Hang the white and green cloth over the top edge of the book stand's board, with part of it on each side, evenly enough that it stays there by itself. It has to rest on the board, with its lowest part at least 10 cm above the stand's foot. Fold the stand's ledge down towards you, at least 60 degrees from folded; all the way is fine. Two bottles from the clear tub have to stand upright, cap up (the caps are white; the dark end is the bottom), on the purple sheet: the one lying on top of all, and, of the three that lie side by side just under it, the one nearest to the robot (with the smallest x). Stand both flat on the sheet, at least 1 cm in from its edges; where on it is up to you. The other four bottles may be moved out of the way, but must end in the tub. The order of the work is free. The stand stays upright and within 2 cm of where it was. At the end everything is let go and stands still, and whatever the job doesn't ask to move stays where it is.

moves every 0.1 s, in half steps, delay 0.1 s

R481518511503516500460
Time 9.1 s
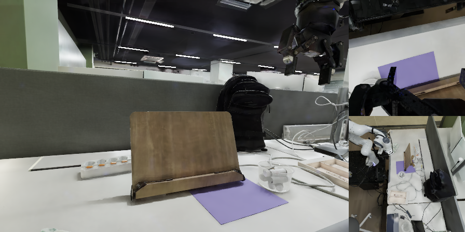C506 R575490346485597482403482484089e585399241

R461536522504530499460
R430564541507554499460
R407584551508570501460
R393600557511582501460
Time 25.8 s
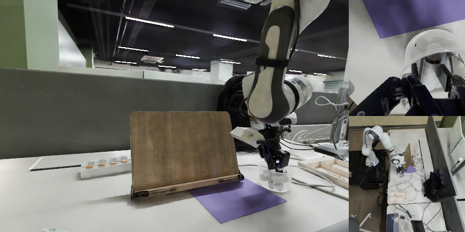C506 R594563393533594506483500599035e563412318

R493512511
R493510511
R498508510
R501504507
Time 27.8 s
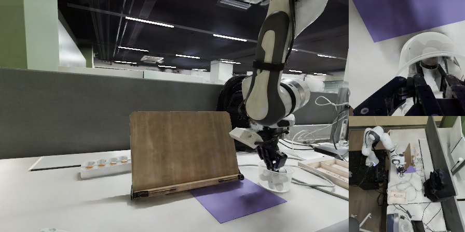C506 R593564395532595507484498599023e562414320

R500500494
R499500496
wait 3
R503472500
R507442502
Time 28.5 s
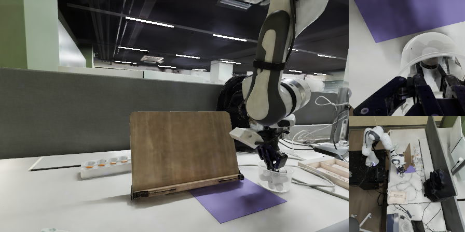C506 R593564394532595507484498599023e563413319

R510414502
R514392498
R499386477494502521490
R479390457491504542490
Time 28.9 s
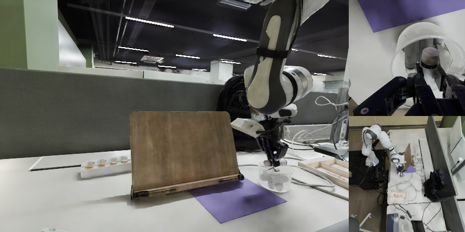C506 R594554396530595509484496599023e565408313

R461418439489504562490
R466444445490502550490
R454466440492502559490
R437484435490502569490
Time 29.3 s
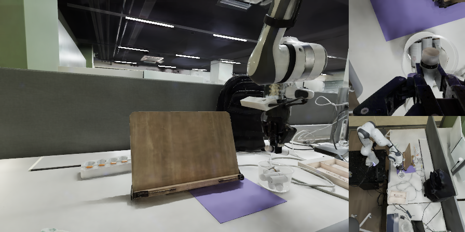C506 R590543391505600506487495599023e573401301

R422494433489504583490
R416500438489504588490
R415502446493504590490
R410510456493504590490
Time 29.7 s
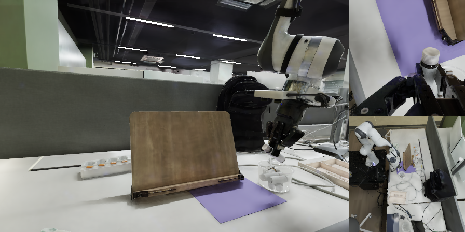C506 R580542379466594501492496600023e577399297

R408522463493506593490
R407540471491506592490
R408552481490506593490
R410566490490506593490
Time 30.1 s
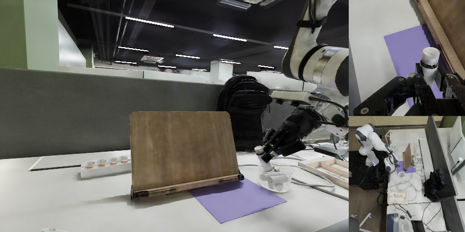C506 R566543370428570500497496600023e582403303

R411576494490506593490
R434592503490504572490
R457604511493504551490
R477594519495502531490
